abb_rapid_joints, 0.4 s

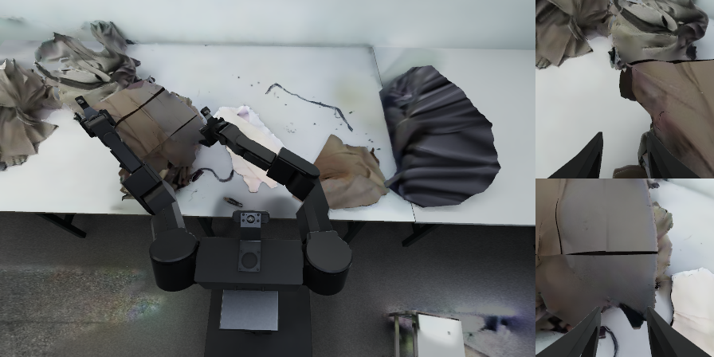R joints -67 -6 64 -71 -54 -15 46, 560 221 303, 55 69 -48, 78 -63 -1, 39. L joints 57 -26 31 69 -14 -4 -70, 551 637 348, 61 58 -54, 69 -73 0, 37. Camera -175 -47 1194, 50 1 -87, 2 -100 0
T_ROB_R: MoveAbsJ [-67.4,-5.6,63.7,-71.4,-54.1,-14.7,46.3], vmax, fine, tool0;
T_ROB_R: g_MoveTo 38.9;
T_ROB_L: MoveAbsJ [56.5,-25.6,31.1,69.0,-14.3,-3.5,-69.9], vmax, fine, tool0;
T_ROB_L: g_MoveTo 37.0;

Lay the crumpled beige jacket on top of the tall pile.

T_ROB_R: MoveAbsJ [-65.5,8.5,63.9,-96.5,-54.3,-26.3,56.7], vmax, fine, tool0;
T_ROB_R: g_MoveTo 39.7;
T_ROB_L: MoveAbsJ [59.6,-23.6,31.6,86.2,-9.7,-11.1,-87.3], vmax, fine, tool0;
T_ROB_L: g_MoveTo 44.3;
